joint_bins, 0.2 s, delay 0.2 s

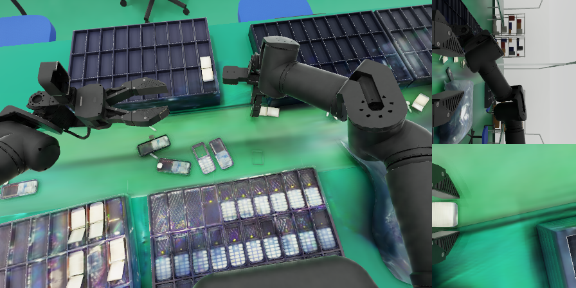R joints -87 -15 115 -47 -39 40 58, 599 -170 17, 0 0 -100, 98 -21 0, 48. L joints 69 123 41 -92 99 -35 -62, 458 108 345, 0 -100 0, -100 0 -1, 51. Camera 155 36 782, 39 -5 -92, -14 -99 0

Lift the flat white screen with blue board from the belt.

129 129 128 130 128 127 128 118 128 128 128 128 128 128 128 122
